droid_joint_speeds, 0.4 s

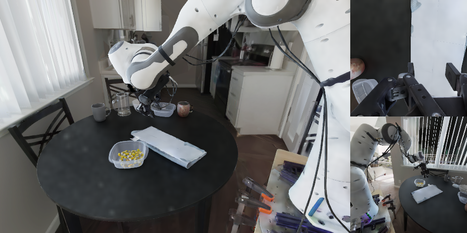R joints 10 32 -1 -93 -31 113 32, 657 -12 212, -6 -51 -86, 9 86 -51, 48. Camera 142 583 545, 51 -75 -41, -82 -57 1

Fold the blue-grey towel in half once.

[0.00, 0.00, 0.00, 0.00, 0.00, 0.00, 0.00, 0.45]
